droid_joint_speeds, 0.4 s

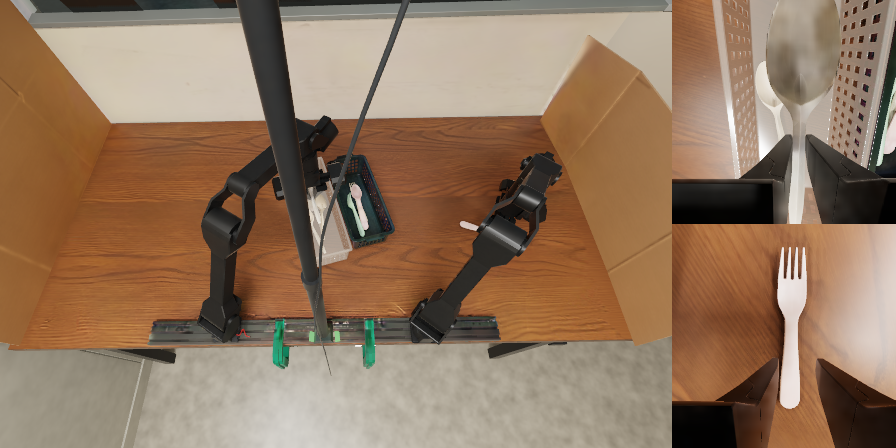R joints -39 114 87 -63 0 74, 291 -486 71, 0 -1 -100, -92 39 0, 24. L joints -32 118 108 -79 0 -48, 339 40 138, 2 -1 -100, 27 -96 2, 7. Camera -171 -39 915, 48 1 -88, 1 -100 -1

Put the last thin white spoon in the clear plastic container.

[0.01, 0.02, -0.05, 0.07, 0.00, 0.00, 0.57, 0.00, 0.00, -0.12, 0.12, 0.00, 0.00, 1.00]
